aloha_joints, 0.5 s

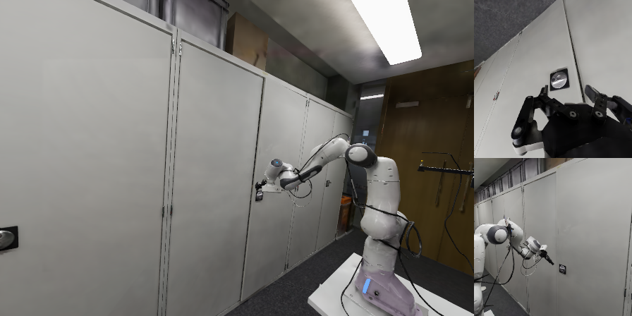R joints -9 10 22 -116 -59 145 86, 686 89 522, 58 -33 -75, 50 87 0, 88. Camera -140 973 867, 80 -59 -9, -58 -81 9
[-0.156, 0.172, 0.389, -2.020, -1.025, 2.526, 1.493, 1.00]

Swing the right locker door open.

[-0.144, 0.283, 0.404, -1.810, -0.967, 2.435, 1.382, 1.00]
